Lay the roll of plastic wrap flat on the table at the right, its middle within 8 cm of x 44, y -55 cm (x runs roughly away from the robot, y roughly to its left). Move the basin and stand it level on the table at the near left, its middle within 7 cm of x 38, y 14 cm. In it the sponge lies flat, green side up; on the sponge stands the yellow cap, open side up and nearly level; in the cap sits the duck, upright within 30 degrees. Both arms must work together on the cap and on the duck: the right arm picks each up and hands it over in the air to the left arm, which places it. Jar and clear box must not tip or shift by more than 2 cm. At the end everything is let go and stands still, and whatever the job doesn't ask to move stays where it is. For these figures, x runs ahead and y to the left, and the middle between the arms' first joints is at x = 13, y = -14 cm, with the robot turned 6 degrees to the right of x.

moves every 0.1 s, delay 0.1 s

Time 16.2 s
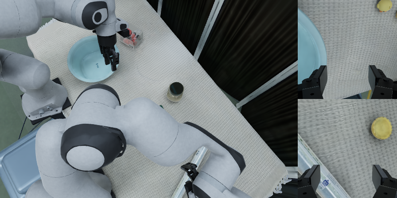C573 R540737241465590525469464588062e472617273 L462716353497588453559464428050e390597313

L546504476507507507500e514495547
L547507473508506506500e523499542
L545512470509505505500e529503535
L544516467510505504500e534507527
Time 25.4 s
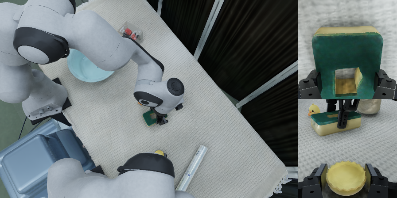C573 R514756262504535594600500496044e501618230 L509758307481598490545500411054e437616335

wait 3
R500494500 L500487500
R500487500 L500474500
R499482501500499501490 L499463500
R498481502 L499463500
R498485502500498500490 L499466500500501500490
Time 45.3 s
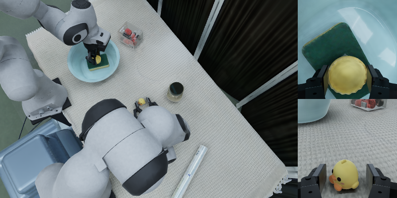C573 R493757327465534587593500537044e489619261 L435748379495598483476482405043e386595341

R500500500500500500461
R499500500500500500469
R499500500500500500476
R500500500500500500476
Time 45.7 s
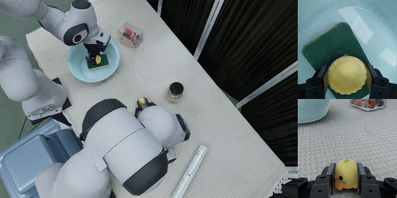C573 R493757327465534587593500537024e489619261 L435748379495598483476482405043e386595341

R500500500500500500476
hold
R500497500 L501500500500500500521
R500494500 L500500500500500500521
R500491500 L500491500500500500521
R499492500499501500490 L500483500500500500514
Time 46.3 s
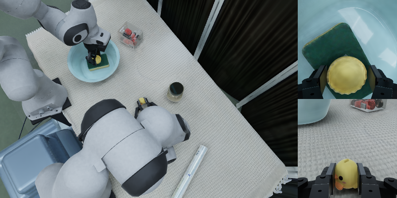C573 R493755327465534587593500537024e488618261 L435748379496598483476482405054e385595340

R499493499 L499470499501499500505
R499493500 L498465499501498501500
R500493500500501500490 L498465499501497501500
R501491500 L504467497501496501500
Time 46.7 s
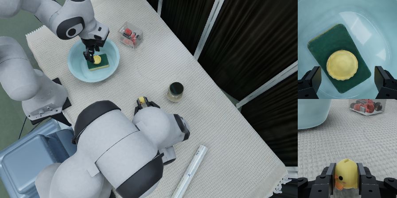C573 R493752327466534588593500536024e486615259 L436736378497599484477483404064e372595332

R500488500500502500490 L510469494502494501500
R500487501 L512470492502494501500
R499488500499502500490 L518478488501495501500
R500489501 L524486484501494501500
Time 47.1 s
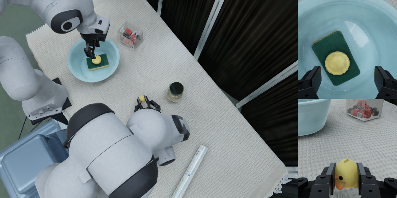C573 R493748327468534588594500534024e483612256 L440723376498599486485485402064e363597324

R500487501500502500490 L529491481501494501500
R500492500 L517494489501497500500
R499494500 L517496491501497500482
R500492501500501500490 L522497487501495501482
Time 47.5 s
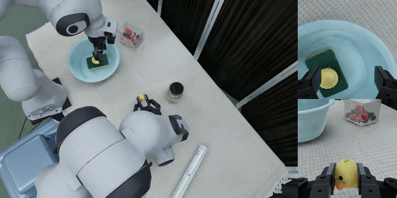C573 R493744328470534589595500532024e479609254 L450720370499599487492487401062e364596324

R501487502500502500490 L533496481502495501486
R500491500 L523498488501496501495
R500493501499502500490 L519498490501496500500
R501492502 L523497487501495500500
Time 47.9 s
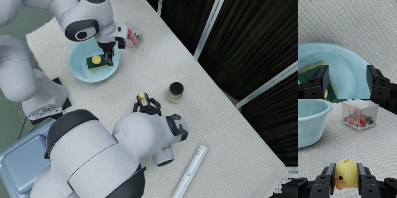C573 R494740328472534590595500530024e476606251 L460718364499599488498488401046e369595326

R500488502499502500490 L532496480502495500500
R499490501 L523498487501497501500
R500492501 L520498490501497500500
R501492502500502500490 L523496487501495500500
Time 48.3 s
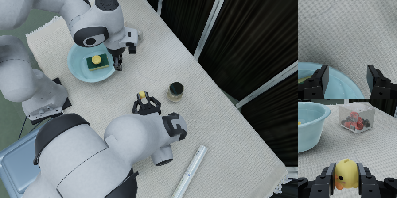C573 R494736329473535590596500528024e472604249 L470717358500599490504490401046e375594327

R501489502 L532496480501495500500
R499491501 L523498486501496501500
R499494501500501500490 L519499488501496501500
R501496501 L520498483502495500500
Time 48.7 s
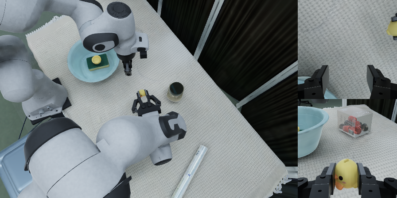C573 R494732330475534591596500527024e470602247 L481716351501600491510491401046e381594329

R500494501 L527498476502495500500
R500495500500501500490 L518500485501497501500
R500496500 L511501488501497501500
R499498500 L508501486502496501500
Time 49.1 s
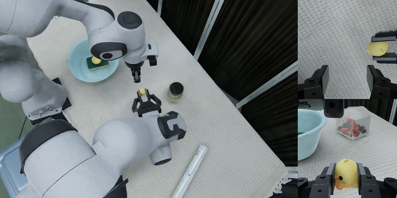C573 R495730330476534591597500525024e468601246 L489715343501600492516492402046e386594329

R500497501 L510501480502497500500
R500497501 L510502485501497500500
R500497500 L507502492
R500498500499501501490 L505501494501499500500
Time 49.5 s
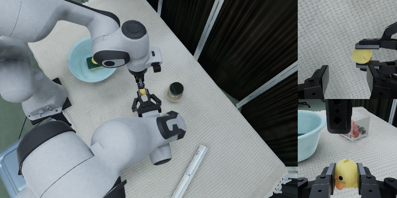C573 R495729330477534591597499525024e468601245 L492716336501600493520493402046e389594329

R500498500 L504500493501498500500
R499498501 L502501494
R499497501 L502501495
R500497500 L503502494501499501500
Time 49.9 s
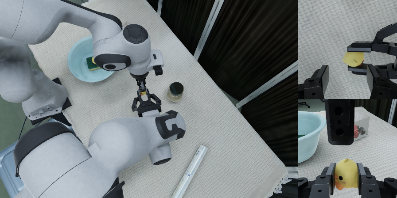C573 R495729330477534591597500525024e467600244 L494716333501600494522493403046e390594329

R500497500 L503501494
R500498500 L502501496
hold
hold
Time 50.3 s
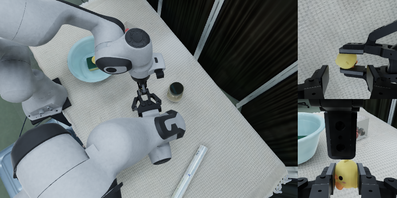C573 R495728331477534591597500524024e466600244 L495716330501600494522494403046e391595329

hold
hold
hold
hold
hold
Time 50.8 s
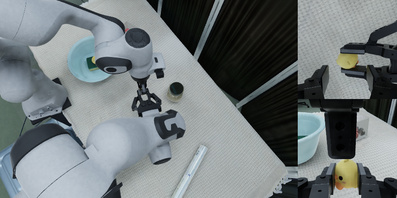C573 R495728331477534591597500524024e466600244 L495716331501600494523494403046e391595329

L501503500
L501506500
L502512499
L502515499501499499500
L501513499
L501509499
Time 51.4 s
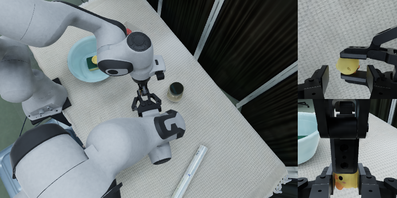C573 R495728330477534591597501524024e466600244 L495721331501600495523495403046e394595330

L501506500
L501508500
L500509500
L500506500
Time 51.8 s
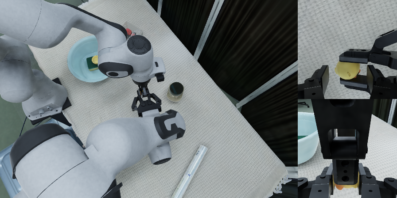C573 R495728330477534591597501524024e466600244 L495723330501600495523495403046e396595330

L500504500
L501505499
L500505499500500500460
L500503500500500500460
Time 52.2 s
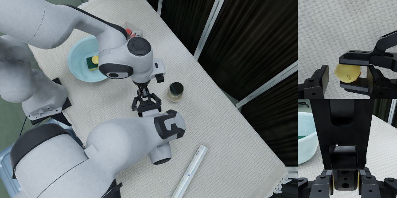C573 R495728330477534591597501524024e466600244 L495726330501600495523495403044e398596331

L500499500500500499460
L500499500500500499466
L500499500500500499475
L500500500500500500475
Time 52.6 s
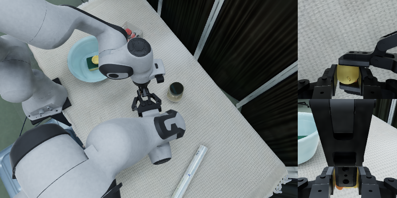C573 R495728331477534591597500524024e466600244 L495726330501600495523495403025e398596331

L500500500500500500475
hold
R500500500500501500536
R500500500500501500536
R502500493500501499536 L496496510
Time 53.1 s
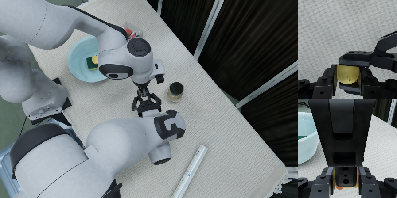C573 R495728330477535591597501524028e466600243 L495726330501600495523495403025e398596331

R503499486500500499528 L491493520
R506499479500500500520 L482493527499503500490
R506498477501500500512 L476495525499505501490
R506499477 L474497523499505501490
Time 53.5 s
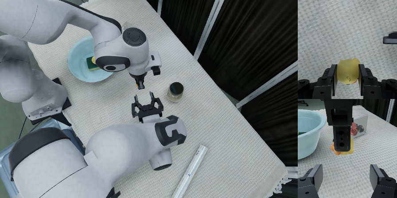C573 R496728324478535591597500524058e465599241 L491724339501600495521495402025e393595330

R503499485 L484497515
R502499490 L482499513499503500490
R501499493 L476501515499505501490
R503499490 L469500521499506501490
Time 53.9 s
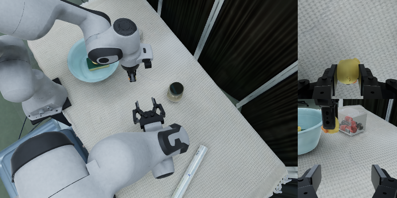C573 R498728319478535591597500524060e466599239 L484723345500600494516495401025e388594329

R503499492 L479498515499504500490
R501499497 L481499512499504500490
L477501515499505501490
L469500523499505501490
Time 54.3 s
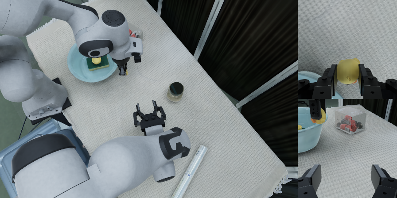C573 R498728316478535591597500524060e466598238 L472723353499600493508493401025e380594328

L478499516500504500490
L480499513500505500490
L477501516500506501490
L469500523499505501490
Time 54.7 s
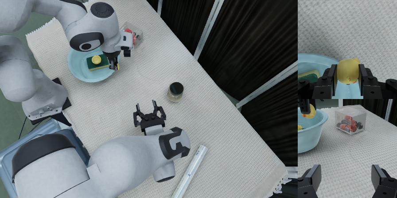C573 R498728316478535591597500524060e466598238 L463723360498600493501493400025e373595327

L478499516499504501490
L480499513499504501490
L478500516500505501490
L469500523499506500490
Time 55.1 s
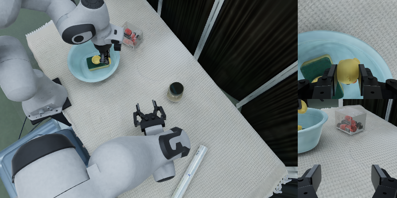C573 R498728316478534591597500524060e466598238 L453723367496600492495492400025e368595325

L478500515499504500490
L481504513499505501490
L479510515500507501490
L472513520499507501490
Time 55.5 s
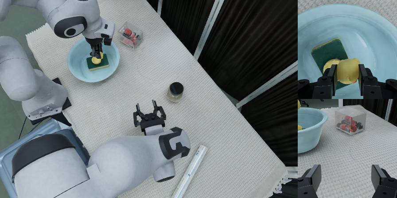C573 R498728316478534591597500524060e466598238 L443724374495599491487491401025e364596324

L481522514499507500490
L493528506500506501490
L499530503500505501490
L499521503500503501490
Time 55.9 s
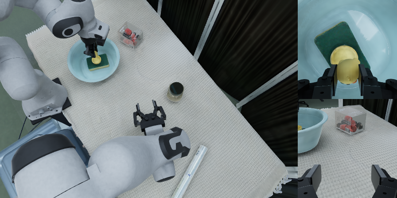C573 R498728316478534591597500524060e466598238 L436733379493599491478490403025e369595328

L499513503
L500512501
L501514500
L501512500500501500490
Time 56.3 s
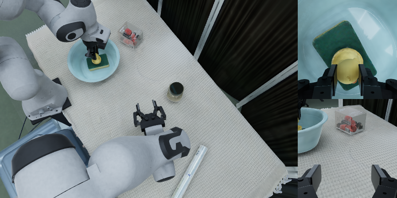C573 R498728316478534591597500524060e466598238 L436739380493599491477490403025e376594333

L501508500
L500505500
L500506499
L501508499
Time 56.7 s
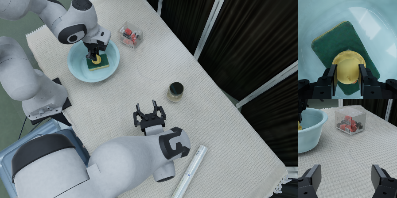C573 R498728316478534591597500524060e466598238 L436742380493599491476490403025e379594336

L501509500
L501506500
L501502500
hold
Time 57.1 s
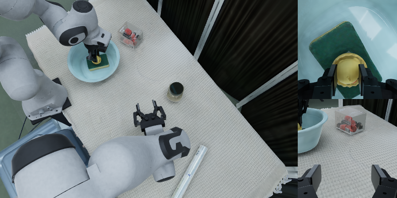C573 R498728316478534591597500524060e466598238 L435745380493599491476490403025e382594337

hold
hold
L501500500499500500525
L500500500499500500525
L500487500500501500525
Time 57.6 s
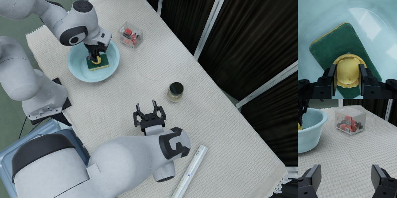C573 R498728316478534591597500524060e466598238 L436745380493599491476489404028e381594337

L500475500500500500518
L499454500500500500540
L497444501500500500536
L498451500501500501535
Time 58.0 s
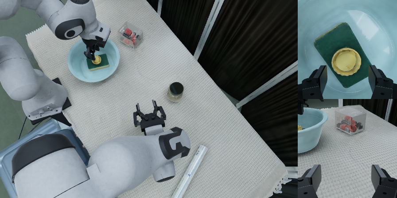C573 R498728316478534591597500524060e466598238 L436732380494599490475489404054e370595330

L498464499500500501527
L499487500500500501518
L499497501500500500509
L499502500
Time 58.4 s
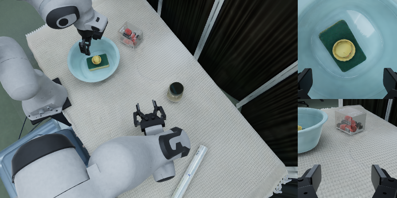C573 R498728316478534591597500524060e466598238 L436720380493599491475489404084e358598322

hold
hold
hold
hold
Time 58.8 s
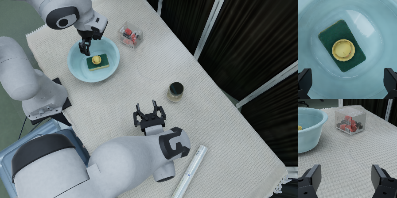C573 R498728316478534591597500524060e466598238 L436720380493599491475489404085e358598322

hold
hold
hold
hold
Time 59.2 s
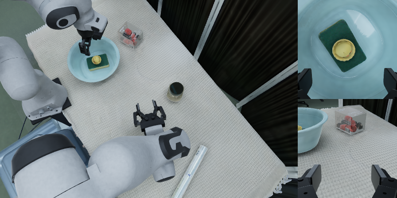C573 R498728316478534591597500524060e466598238 L436720380493599491475489404085e358598322

hold
hold
hold
hold
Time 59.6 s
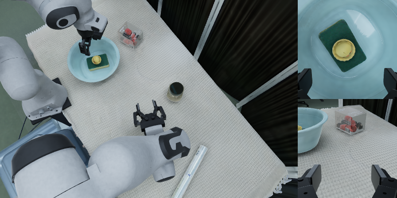C573 R498728316478534591597500524060e466598238 L436720380493599491475489404085e358598322

hold
hold
hold
hold
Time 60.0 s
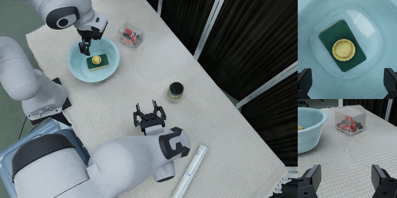C573 R498728316478534591597500524060e466598238 L436720380493599491475489404085e358598322

done
